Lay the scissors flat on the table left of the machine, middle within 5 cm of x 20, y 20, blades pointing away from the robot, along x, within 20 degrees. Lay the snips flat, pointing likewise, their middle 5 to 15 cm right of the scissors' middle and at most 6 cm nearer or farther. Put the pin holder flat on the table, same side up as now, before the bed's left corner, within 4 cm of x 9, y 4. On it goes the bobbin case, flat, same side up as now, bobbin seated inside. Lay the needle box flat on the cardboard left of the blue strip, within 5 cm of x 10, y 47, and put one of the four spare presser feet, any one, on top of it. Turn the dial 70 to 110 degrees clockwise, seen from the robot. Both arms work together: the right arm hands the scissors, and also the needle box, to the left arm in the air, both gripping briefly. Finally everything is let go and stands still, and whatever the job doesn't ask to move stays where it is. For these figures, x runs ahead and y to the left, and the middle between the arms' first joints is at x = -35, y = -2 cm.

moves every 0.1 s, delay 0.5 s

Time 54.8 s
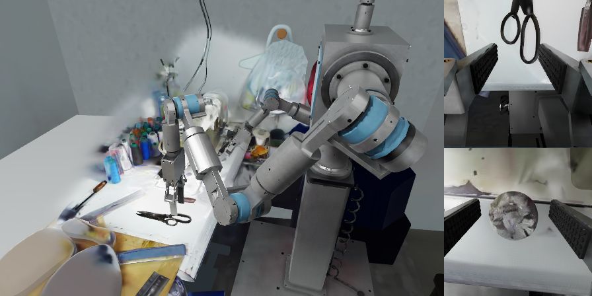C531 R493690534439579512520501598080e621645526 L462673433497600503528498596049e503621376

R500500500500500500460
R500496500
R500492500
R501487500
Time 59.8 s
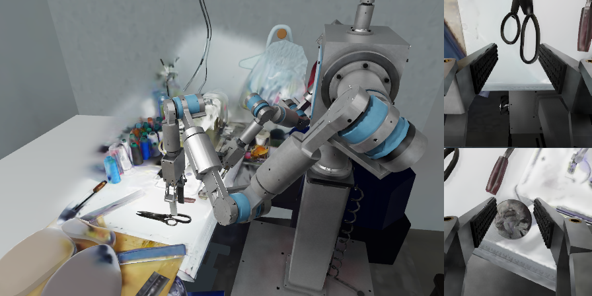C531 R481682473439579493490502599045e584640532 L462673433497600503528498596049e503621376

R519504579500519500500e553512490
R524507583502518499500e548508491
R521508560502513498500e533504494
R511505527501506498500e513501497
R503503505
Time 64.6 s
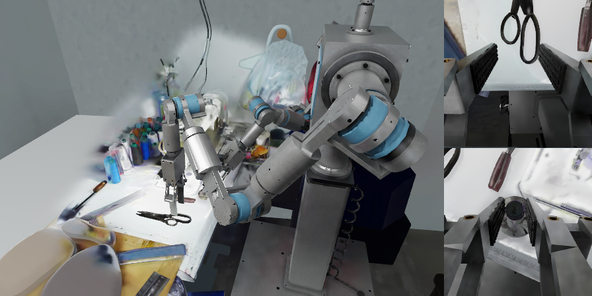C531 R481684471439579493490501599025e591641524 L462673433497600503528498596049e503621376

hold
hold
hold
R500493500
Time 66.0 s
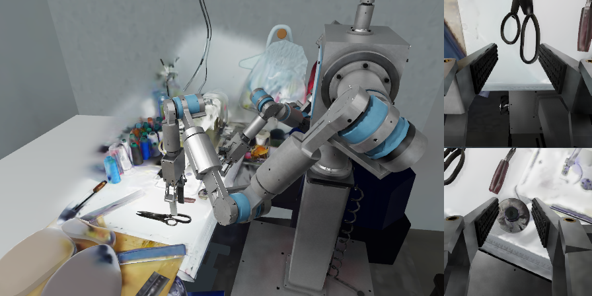C531 R484677473439579493490501599041e588641529 L462673433497600503528498596049e503621376

R499497498495501501500e512503497
R498495499491502501500e522505493
R496493506488503503500e533507490
R494493518486506504500e543507489
R493494537486510506500e549505487
R495499561489514507500e555502486
R502507586494517507500e557498486
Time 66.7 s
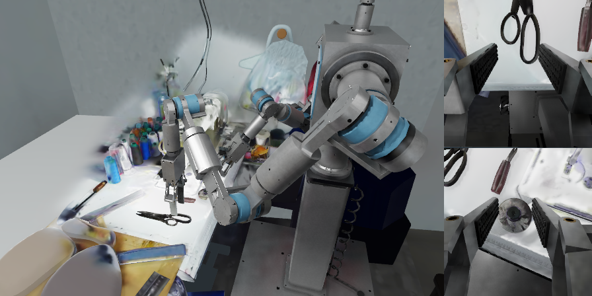C531 R484677473438578490491506599041e591642528 L462673433497600503528498596049e503621376

R514513606499520506500e558493486
R528516618504521505500e556489487
R543518623509520503500e553486489
R555515623513519501500e549484491
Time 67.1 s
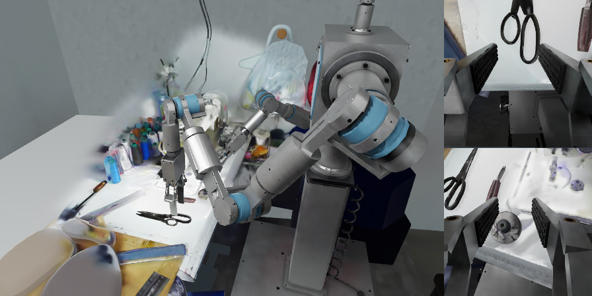C531 R480673484431570482500524597041e609644522 L462673433497600503528498596049e503621376

R560510611515516499500e542483493
R557504592514512498500e534484494
R546500568512509498500e525487496
R529499540507506498500e515492498
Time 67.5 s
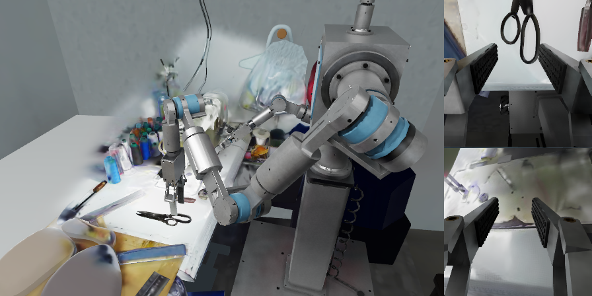C531 R488678530423563505525524594041e632641517 L462673433497600503528498596049e503621376

R512499514503502499500e506497500
R503499503
hold
R501499502
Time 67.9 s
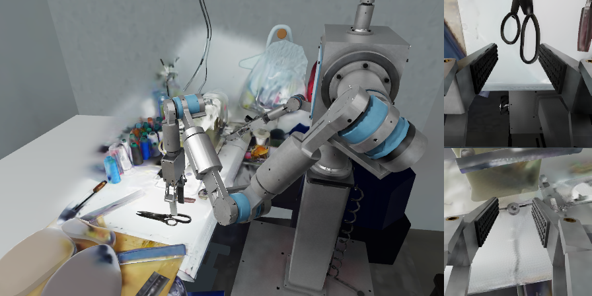C531 R512681576428559535546504589041e648634514 L462673433497600503528498596049e503621376

R501500502
hold
hold
hold
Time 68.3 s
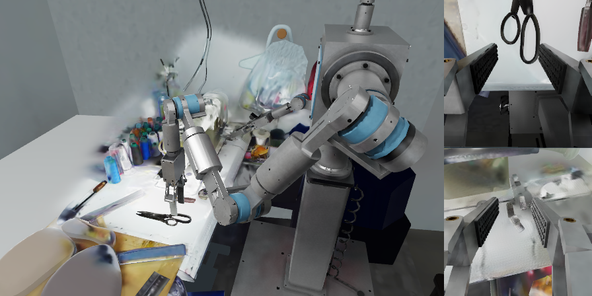C531 R515681580429559538548501588041e651633514 L462673433497600503528498596049e503621376

R501505501
R501511501500499500500
R501513500
R500512500
R500513500500499500500
R501513500e506501511
R501507501500499500460
R500502501500499500460
R500500500500500500472
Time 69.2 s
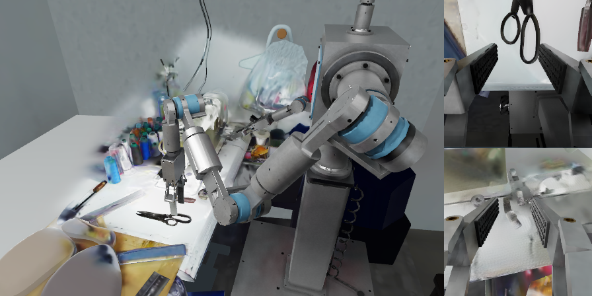C531 R516685581429559538547500588041e653633516 L462673433497600503528498596049e503621376

R500500500500500500492e499499496
R500500500500500500492
R500500500500500500491
R500500500500500500491
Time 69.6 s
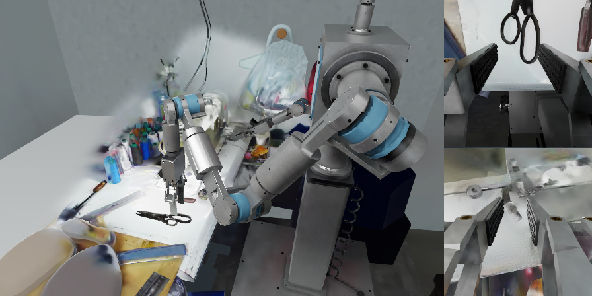C531 R516689581428559537546500589009e654634519 L462673433497600503528498596049e503621376

R500500500500500500491
R500496500
R500492500
R498488495
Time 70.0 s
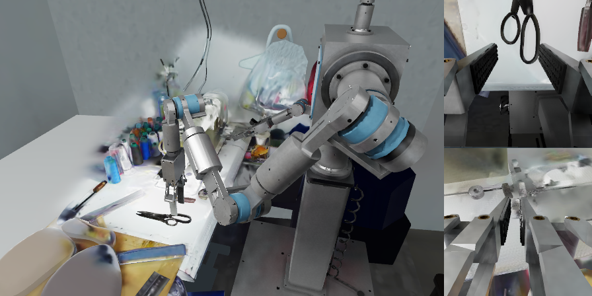C531 R515689580428559537545501589011e654634518 L462673433497600503528498596049e503621376

R497485490
R495482484
R494480479
R496488487
R499497497e501500501
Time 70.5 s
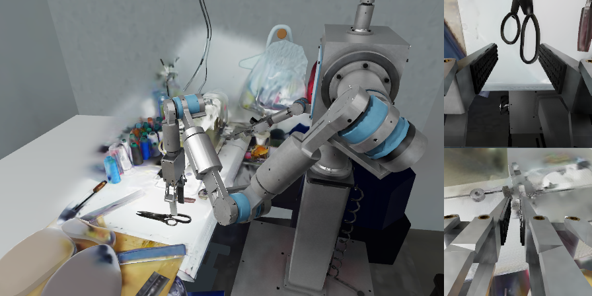C531 R515686580428559537546501589011e654633517 L462673433497600503528498596049e503621376

Re502501504
hold
hold
hold
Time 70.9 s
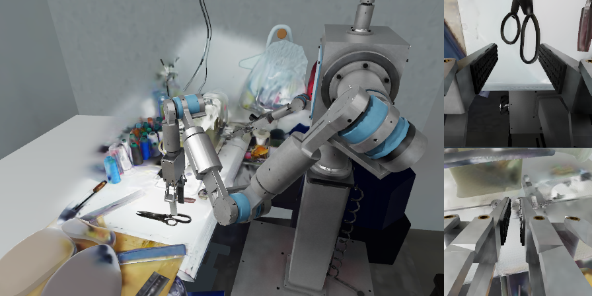C531 R513679574428559537546501589011e651632511 L462673433497600503528498596049e503621376

hold
hold
R491503484499496500491e498501500
R469508443498485500491e492506503
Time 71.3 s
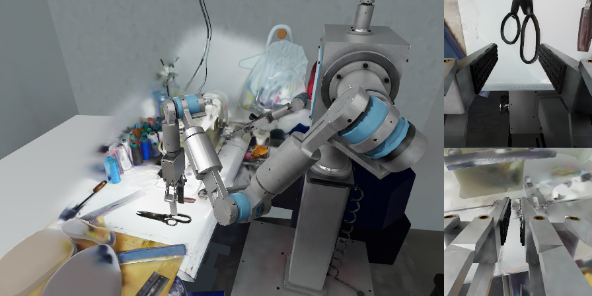C531 R514679573428559537546500589011e651632511 L462673433497600503528498596049e503621376

R451512397497473500491e485511507
R450511368498466500491e480513510
R461506363500465501491e479513511
R477505381501469502491e481511510
R490503425501480501491e488507507
R497501471501492500491e494503503
R500500495
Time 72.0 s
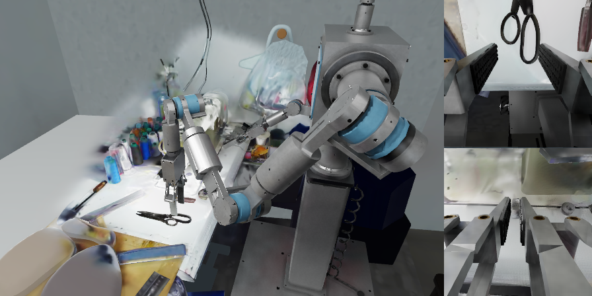C531 R496683534420560507511502599011e646635513 L462673433497600503528498596049e503621376

hold
hold
hold
R500504500
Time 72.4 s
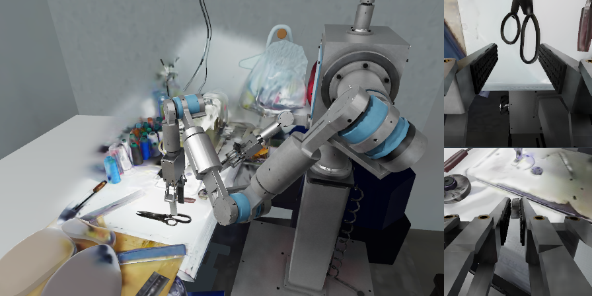C531 R491685500421559484481501598011e641639516 L462673433497600503528498596049e503621376

R500508500
R500509500
R500509500499500500491
R500505499499500500516e501503509
R500501500500500500516e501502507
R500500500500500500513
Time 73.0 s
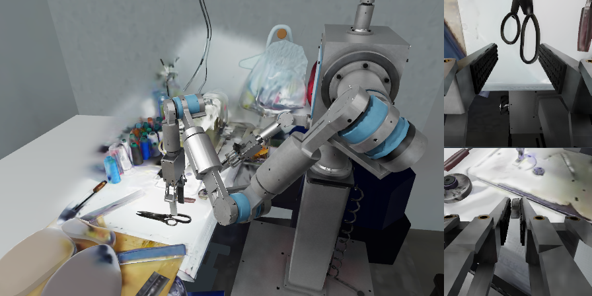C531 R491686500421559484480500598011e640639517 L462673433497600503528498596049e503621376

hold
hold
hold
hold
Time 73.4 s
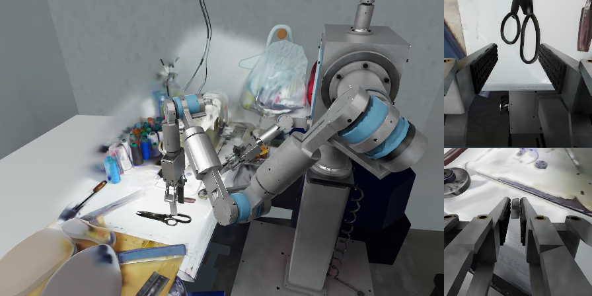C531 R491689500421559483480501598022e640640519 L462673433497600503528498596049e503621376

R500492500
R500484501
R510478506500500501538
R520475510500500500538
R513485507500500500525
R503498502500500500507
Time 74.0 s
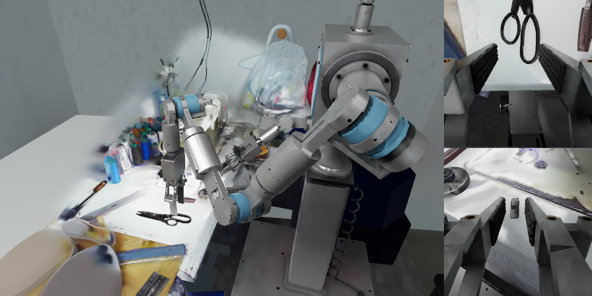C531 R491688500421559483480501598024e641640519 L462673433497600503528498596049e503621376

R501501500
hold
hold
R499500504500502501500e502498497
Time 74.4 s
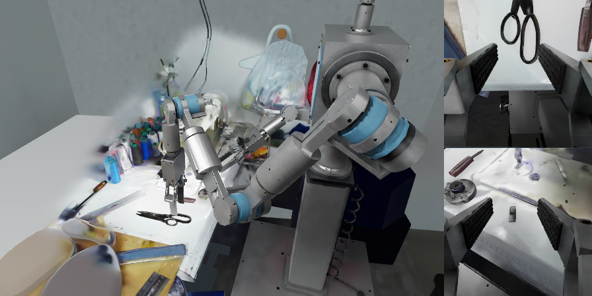C531 R495679502421558483480501598057e644639519 L462673433497600503528498596049e503621376

R497499515500508502500e507494490
R497498529500514504500e512489482
R500496539501518506500e517484476
R504494542502519507500e518480472
R508490541503518509500e518476471
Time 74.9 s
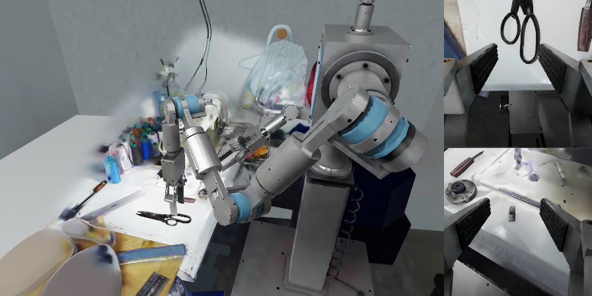C531 R495678503420558484481501598060e646638518 L462673433497600503528498596049e503621376

R513490535504516509500e517475472
R513488526504512508500e513477476
R512490517503508506500e510481481
R508494509502504503500e506488488
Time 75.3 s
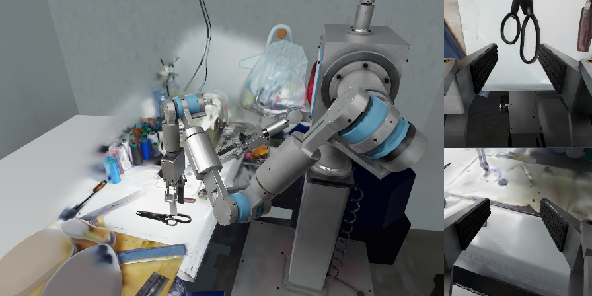C531 R494677516415552502502500600060e650633511 L462673433497600503528498596049e503621376

R503498503e502495495
hold
hold
hold
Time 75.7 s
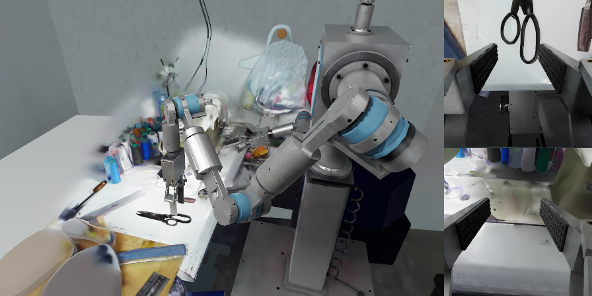C531 R499672530411540523524497597060e656624501 L462673433497600503528498596049e503621376

hold
R500498509502501501500e500500500
R501495531508504504500e499502503
R503489555515505507500e498506507
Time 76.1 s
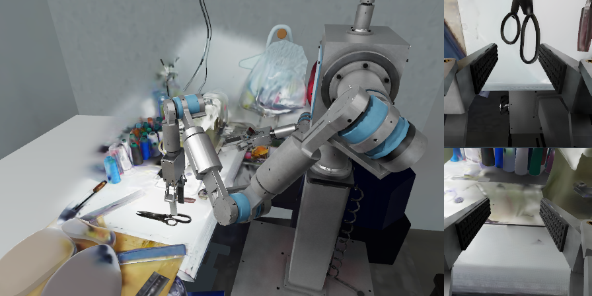C531 R500671532411539526526496596060e657622498 L462673433497600503528498596049e503621376

R504482564521503509500e497508510
R505478563523501510500e496509511
R506480548524497508500e495509511
R507485534522493507500e496509513
R506493519517491504500e496508512
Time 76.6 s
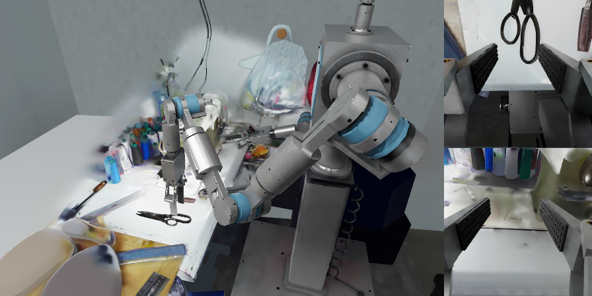C531 R501669545411530534531486594060e657623499 L462673433497600503528498596049e503621376

R505500509513491501500e497506510
R504503503508494500500e498504506
R502502501503498500500e499502502
hold
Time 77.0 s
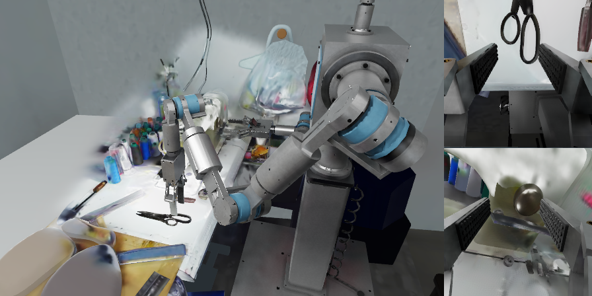C531 R503660567407505537532461586060e655626504 L462673433497600503528498596049e503621376

hold
hold
hold
R488500502e491507504
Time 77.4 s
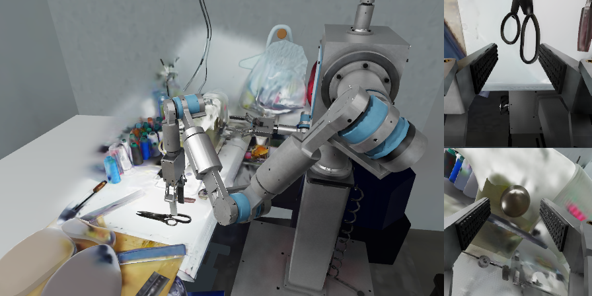C531 R505660569404501529525451583060e654628507 L462673433497600503528498596049e503621376

R466501508e473517508
R463498510e469518507
R480497506e483509504
R496499502
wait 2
